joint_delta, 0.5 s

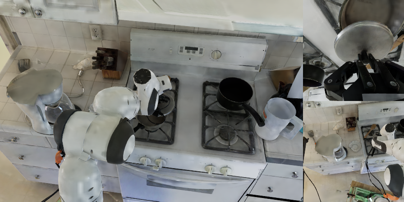R joints 19 14 -10 -124 -10 165 18, 662 109 144, 45 0 -89, -2 100 -2, 22. Camera -83 -271 1201, 53 30 -79, 51 -86 1

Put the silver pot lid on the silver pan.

R540436467394420551593478
